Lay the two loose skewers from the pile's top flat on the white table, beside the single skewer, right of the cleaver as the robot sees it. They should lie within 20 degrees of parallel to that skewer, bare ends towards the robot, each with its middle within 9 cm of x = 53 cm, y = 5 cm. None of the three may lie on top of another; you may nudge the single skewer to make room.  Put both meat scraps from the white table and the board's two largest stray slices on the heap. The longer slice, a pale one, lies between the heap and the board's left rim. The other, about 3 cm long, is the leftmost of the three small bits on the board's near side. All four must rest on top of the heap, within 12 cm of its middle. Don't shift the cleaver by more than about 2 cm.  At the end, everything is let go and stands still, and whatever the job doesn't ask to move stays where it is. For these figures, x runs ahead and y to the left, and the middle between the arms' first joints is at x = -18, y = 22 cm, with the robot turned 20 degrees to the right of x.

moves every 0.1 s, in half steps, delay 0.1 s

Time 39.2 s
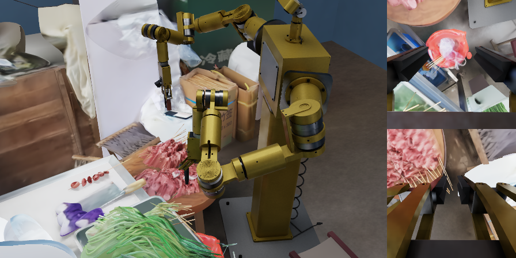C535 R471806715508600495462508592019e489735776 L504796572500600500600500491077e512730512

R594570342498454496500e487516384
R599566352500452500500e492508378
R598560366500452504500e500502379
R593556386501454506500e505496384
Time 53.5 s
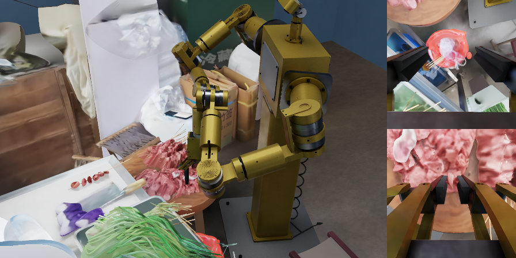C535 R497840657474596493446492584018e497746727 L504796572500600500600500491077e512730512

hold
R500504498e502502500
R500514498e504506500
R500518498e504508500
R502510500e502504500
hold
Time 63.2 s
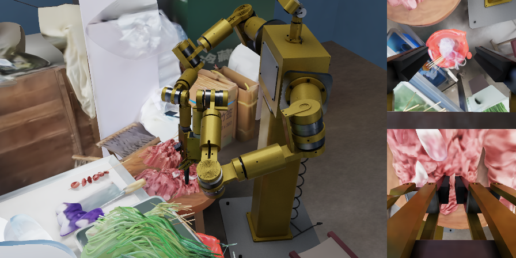C535 R490839647500600500466500594009e500738713 L504796572500600500600500491077e512730512

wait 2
R500498500500500500508
R500498500500500500508
R500486498500500500506
R500474500
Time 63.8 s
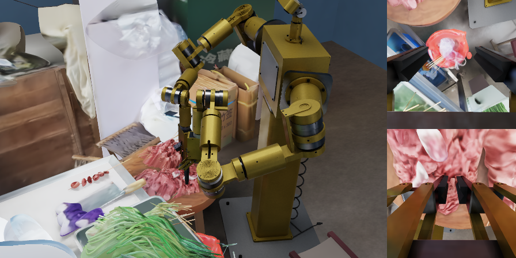C535 R490838647500600501466499594015e499737713 L504796572500600500600500491077e512730512

R498470500
R498482500
R498494500
hold
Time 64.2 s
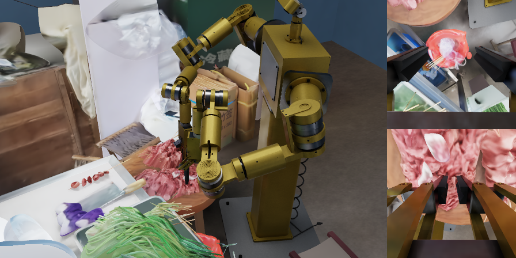C535 R490834646500600500465500594015e498736714 L504796572500600500600500491077e512730512

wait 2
R506498499498500498500e499506506
R519494496491500491500e498522522
R527486495484500484500e495540544
R520478502478502481500e495554562
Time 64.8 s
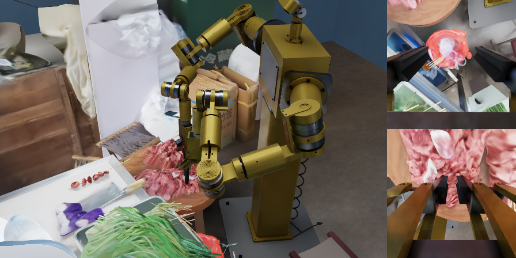C535 R494831645506600493465508593015e498740718 L504796572500600500600500491077e512730512

R501470510476504483500e498560574
R475468523475506489500e501558579
R460472536478510496500e503550577
R457480543486510500500e505538565
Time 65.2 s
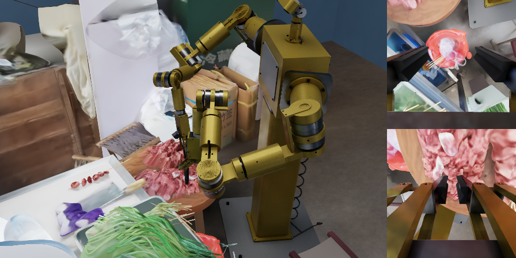C535 R491824648514596475470528591015e498750731 L504796572500600500600500491077e512730512

R468488531492506501500e504522539
R486498515e502510516
R498502504
hold
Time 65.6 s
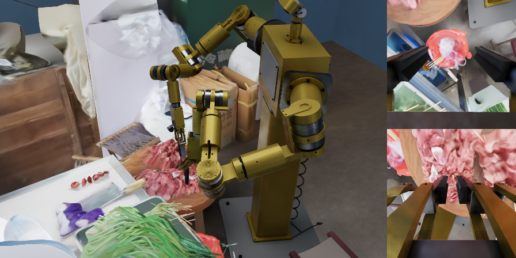C535 R487822652513595471472531591015e498755738 L504796572500600500600500491077e512730512

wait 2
R506500497e502504500
R525498489493498493500e510514501
R547496475485494486500e522530502
R564494467480492482500e534542504
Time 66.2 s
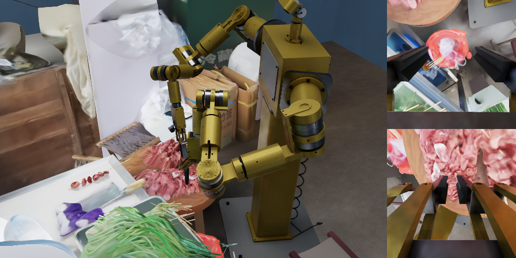C535 R491822650517593467471537588015e501758739 L504796572500600500600500491077e512730512

R577486460472492479500e547552507
R583480459466494476500e559562511
R580474465463496474500e571566514
R569468474459500475500e583568517
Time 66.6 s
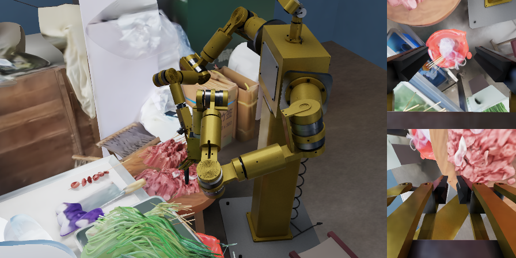C535 R508817641534578447474562574015e513769741 L504796572500600500600500491077e512730512

R554466486458506479500e594568523
R538470502458510481500e604564528
R518478520459516487500e611558531
R503490543465522492500e621550538
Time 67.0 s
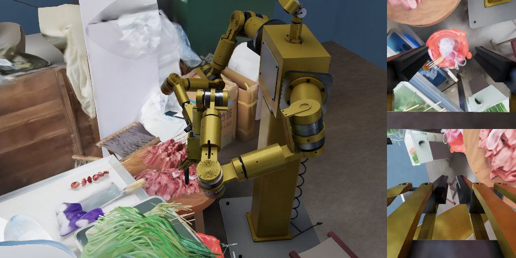C535 R515808640537552423486585550015e533782746 L504796572500600500600500491077e512730512

R497504566470526497500e626540542
R489516583476530501500e628530545
R487526601483532506500e626518544
R493536616493530509500e622506546
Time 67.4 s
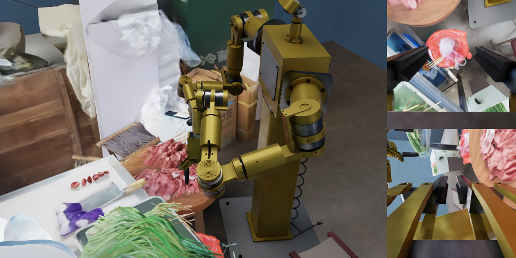C535 R512809656519535408491594534015e558788755 L504796572500600500600500491077e512730512

R502540623501528512500e616496545
R512542624506526515500e612488545
R519538619510520515500e600482542
R524534611513516512500e584478538
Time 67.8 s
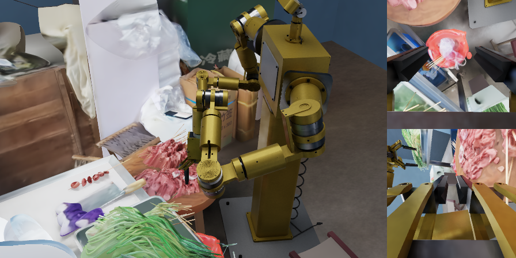C535 R512815681497538407485591538015e579787763 L504796572500600500600500491077e512730512

R523526597513514512500e573476532
R523520577511508509500e560478525
R522516557509506505500e540482519
R512508534506504503500e527488511
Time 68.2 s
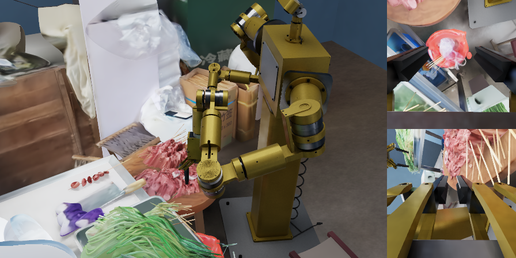C535 R516819698488544411481587546015e592783769 L504796572500600500600500491077e512730512

R509504513e510496503
hold
hold
hold
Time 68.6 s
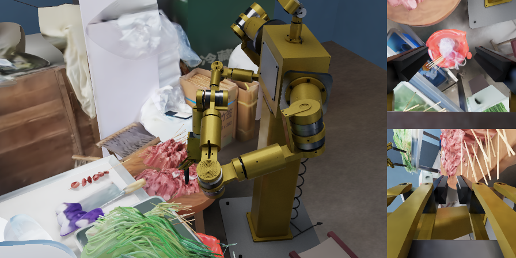C535 R517820700487545412481586547015e594782769 L504796572500600500600500491077e512730512

hold
R498506496502500500496
R495512491504500500500
R495512491504500500500
R497510494504500500500
R497508494504500498500
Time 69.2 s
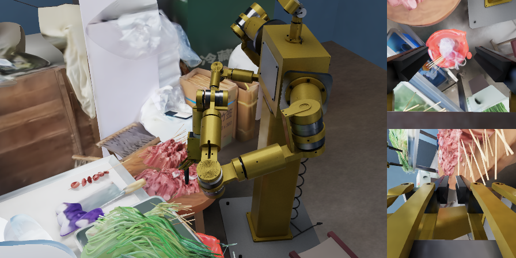C535 R516822699487548413481585550012e594782769 L504796572500600500600500491077e512730512

R497508494
R497508494502500500500
R497506494504500500500
R496506496
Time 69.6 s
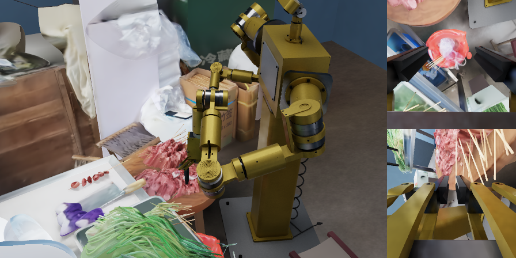C535 R516824698487550415481583552012e593783768 L504796572500600500600500491077e512730512

R496506496
R498504496502500500500
R498504496
R498504496e494504485
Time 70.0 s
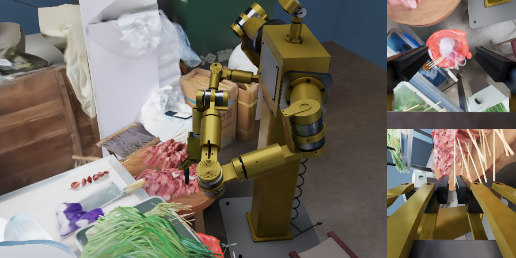C535 R515825697487552415481583553012e593783767 L504796572500600500600500491077e512730512

R498502498502500498500e492506485
R494502497
R496502498
R498502496
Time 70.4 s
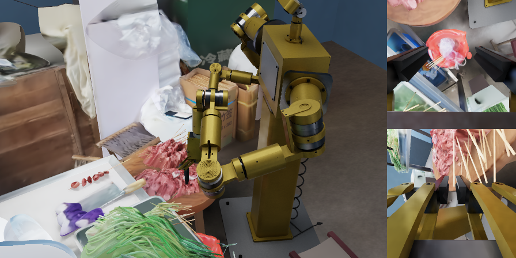C535 R515826697487552416482582554012e592784765 L504796572500600500600500491077e512730512

R498504498
R498504498502500500500
R498504498
R498502496
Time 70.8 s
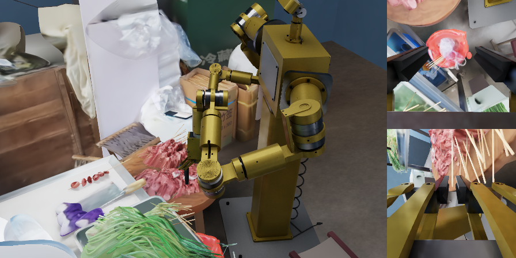C535 R515827696487553416482582555012e592784765 L504796572500600500600500491077e512730512

R498502496502500500500
R498502498
hold
hold
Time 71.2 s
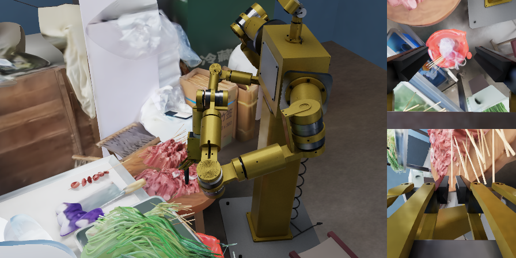C535 R514828696487554417482581556012e592784764 L504796572500600500600500491077e512730512

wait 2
R497510488e497502490
R496526463e497502472
R497524455e500502468
R499508474e498502484
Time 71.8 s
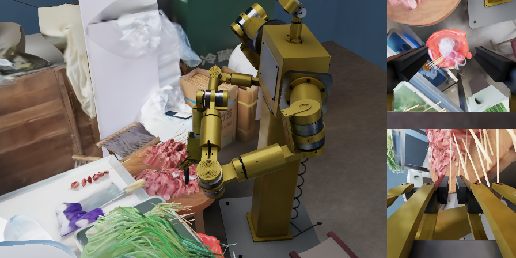C535 R514832690487554417482581556012e592784761 L504796572500600500600500491077e512730512

R501500494
hold
hold
hold
R500500500500500500488
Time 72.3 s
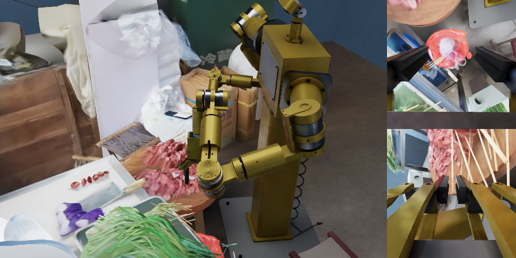C535 R514832689487554417482581556012e592784759 L504796572500600500600500491077e512730512

R500500500500500500488
hold
hold
hold
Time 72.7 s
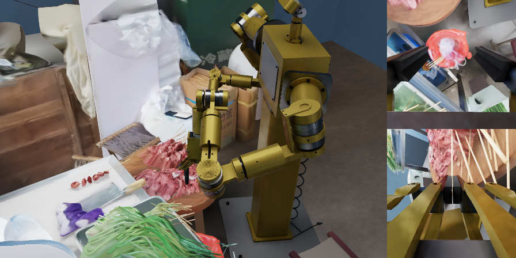C535 R514832689487554417481581556001e592784759 L504796572500600500600500491077e512730512

hold
R500490500
R500478500
R500472500500500504500
R498472500
R502478500498500502500
